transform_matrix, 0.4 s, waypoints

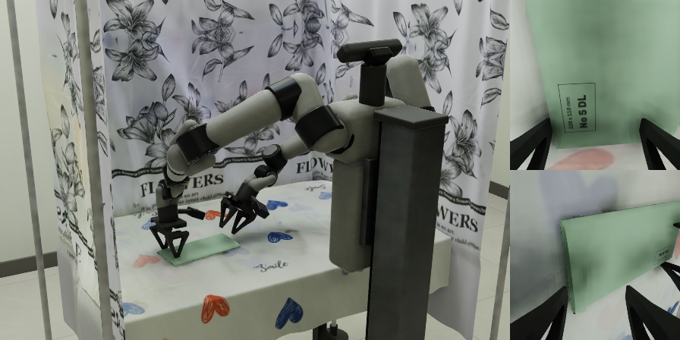R 402 145 46, -1 59 -81, -2 81 59, 50. L 414 330 17, -8 1 -100, -100 -1 8, 72. Camera -1131 1080 824, 79 -53 -32, -56 -83 0
right matrix: -1.000 -0.023 -0.012 0.402 -0.025 0.806 0.592 0.145 -0.004 0.592 -0.806 0.046; gripper: 0.050
left matrix: 0.010 -0.997 -0.080 0.414 -1.000 -0.010 0.007 0.330 -0.007 0.080 -0.997 0.017; gripper: 0.072

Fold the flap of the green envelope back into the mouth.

right matrix: -1.000 -0.023 -0.012 0.404 -0.026 0.817 0.577 0.136 -0.003 0.577 -0.817 0.052
left matrix: 0.003 -0.994 -0.105 0.405 -1.000 -0.003 0.007 0.328 -0.007 0.105 -0.994 0.009; gripper: 0.070
